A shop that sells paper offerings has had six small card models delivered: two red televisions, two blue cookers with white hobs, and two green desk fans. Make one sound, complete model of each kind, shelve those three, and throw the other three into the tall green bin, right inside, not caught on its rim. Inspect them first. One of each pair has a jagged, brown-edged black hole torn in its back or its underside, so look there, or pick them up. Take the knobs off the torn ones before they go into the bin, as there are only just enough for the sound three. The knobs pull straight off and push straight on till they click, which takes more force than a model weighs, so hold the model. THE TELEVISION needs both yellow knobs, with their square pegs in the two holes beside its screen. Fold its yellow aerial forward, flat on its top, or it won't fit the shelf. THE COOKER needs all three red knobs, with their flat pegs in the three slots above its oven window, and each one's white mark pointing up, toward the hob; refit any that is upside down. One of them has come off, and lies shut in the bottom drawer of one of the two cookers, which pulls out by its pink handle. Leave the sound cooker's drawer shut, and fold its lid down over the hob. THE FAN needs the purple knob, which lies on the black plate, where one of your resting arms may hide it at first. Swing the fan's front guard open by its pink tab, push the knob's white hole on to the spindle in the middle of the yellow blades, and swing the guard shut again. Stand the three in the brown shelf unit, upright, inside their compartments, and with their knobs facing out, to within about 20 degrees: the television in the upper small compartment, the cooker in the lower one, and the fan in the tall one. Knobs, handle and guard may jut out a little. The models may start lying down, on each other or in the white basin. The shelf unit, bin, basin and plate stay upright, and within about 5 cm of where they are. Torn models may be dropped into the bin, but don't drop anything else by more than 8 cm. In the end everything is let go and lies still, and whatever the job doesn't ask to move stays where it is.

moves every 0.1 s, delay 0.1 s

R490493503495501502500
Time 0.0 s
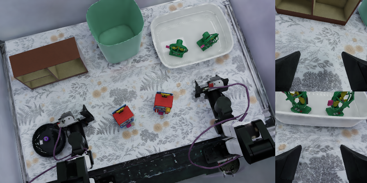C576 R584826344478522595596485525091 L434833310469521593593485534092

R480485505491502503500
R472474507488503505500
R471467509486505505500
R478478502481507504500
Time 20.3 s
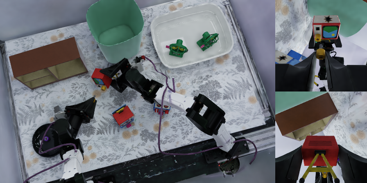C576 R473820347427542555526590465076 L460813316531532590479410539017

R498495500
R498495500
R498495500
R498495500
R498495500
R498495500
R498495500
R499495500
R499496500
R499496500
R499496500
R499496500
R499497500
R500498500
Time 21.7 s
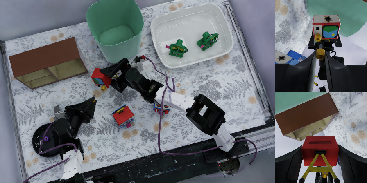C576 R473819348427542555525590465076 L460812317531531590478410538017

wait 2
L497506501499499507490
L494511501498497513490
L491516501497496520490
L490520501495496524490
L489521501494496527490
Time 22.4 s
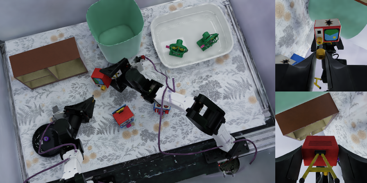C576 R473819348427542555525590465076 L458815317523535591488408538017

L488521501494496529490
L486521502493496531490
L485519502494495532490
L484517503494495532490
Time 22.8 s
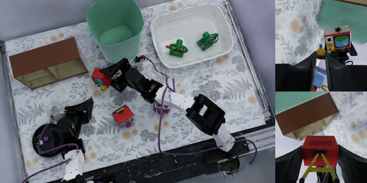C576 R473819348427542555525590465076 L455822317511544589509410543017

L483515503494495532490
L481514502494495532490
L480514502493495532490
L480514501492495532490
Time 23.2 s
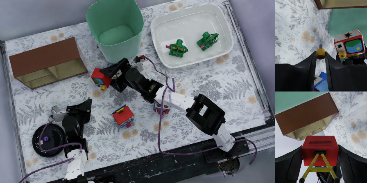C576 R473819348427542555525590465076 L452827317496547588531417546017

L480515501492494532490
L480516501491494531490
L479516501491494531490
L478512501492494531490
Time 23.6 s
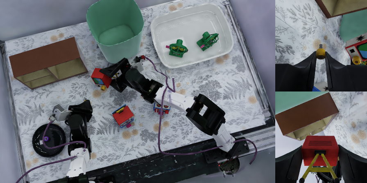C576 R473819348427542555525590465076 L448831317482550585548429552017

L478508502494494532490
L479506502494494531490
L480505501494494530490
L481505499494494528490
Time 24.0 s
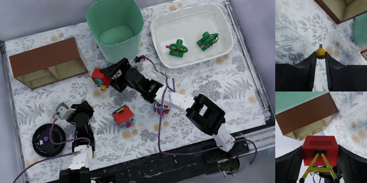C576 R473819348427542555525590465076 L444835317467548581563447557017

L481504498494494528490
L483503497494494526490
L484504496493494526490
L484504495493494525490
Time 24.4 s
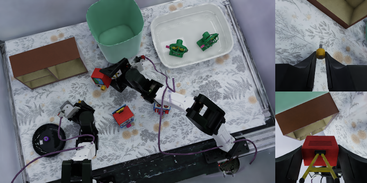C576 R473819348427541555525590465076 L440837318454542578571465561017

L485504495492494524490
L486504494492494523490
L487503494493494522490
L488502495493494521490
